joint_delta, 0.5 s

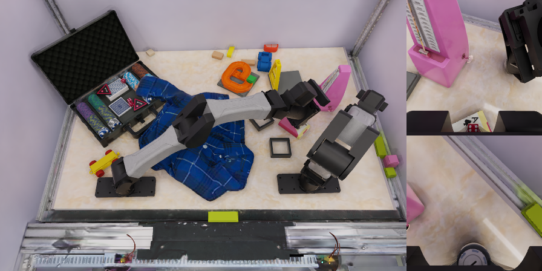R joints -42 67 26 -17 0 0, 173 -462 19, 39 -36 -85, -68 -74 0, 44. L joints -71 150 134 -25 -2 -2, 219 -313 48, 28 -70 -66, -93 -37 0, 12. Camera -325 20 950, 48 2 -88, -1 -100 -3

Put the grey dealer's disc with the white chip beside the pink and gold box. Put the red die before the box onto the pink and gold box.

R500500500500500500488 L498498486512510505488
